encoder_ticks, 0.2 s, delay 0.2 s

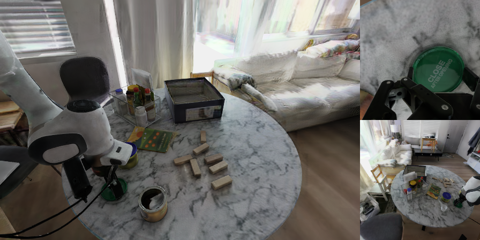R joints -12 17 -2 -151 8 169 -7, 405 -115 3, 0 1 -100, 27 96 1, 83. Camera 237 -517 565, 66 47 -58, 58 -81 0
1909,2244,2021,335,2135,3973,1973,83

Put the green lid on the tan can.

1928,2205,2000,324,2117,3943,1987,66
